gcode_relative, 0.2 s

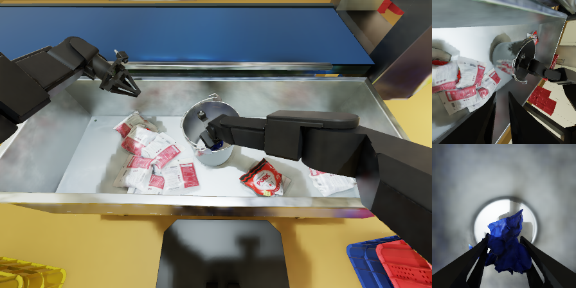R 586 51 71, 23 19 -95, 63 -78 0, 55. L 642 304 290, -14 -69 -71, -13 -70 70, 20. Base. Camera 217 25 682, 50 1 -87, 1 -100 -1

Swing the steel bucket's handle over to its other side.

T1 G91 G1 X0.4 Y-0.2 Z-5.5 A0.1 B-0.1 C0.0 S16.2
T2 G91 G1 X0.0 Y0.0 Z0.0 A0.0 B0.0 C0.0 S19.8
